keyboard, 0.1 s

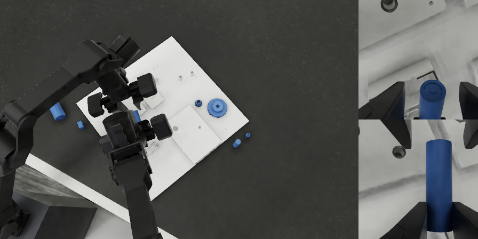R -118 816 232, -2 76 65, 93 -22 29, 11. L -134 804 276, 29 93 -21, 93 -22 29, 30. Camera 897, -1 96 29, 100 1 0

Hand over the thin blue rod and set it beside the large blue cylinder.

R> x6 L> d1 f1 s2
